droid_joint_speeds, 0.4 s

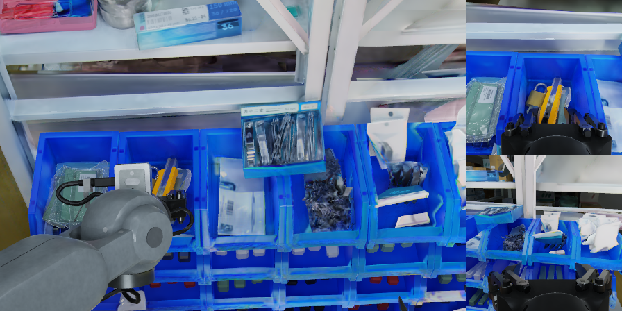R joints -81 64 25 119 23 -21 10, 531 -224 84, 95 12 -27, 13 -99 3, 89. L joints -23 -58 76 -75 -122 16 -42, 720 141 54, 67 -4 -74, -1 -100 5, 41. Camera 138 56 968, 58 -2 -81, -4 -100 0

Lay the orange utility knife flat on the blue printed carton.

[0.00, 0.00, 0.00, 0.00, 0.00, 0.00, 0.00, 0.00, 0.07, -0.04, -0.03, 0.09, 0.06, 0.00, 0.05, 0.53]
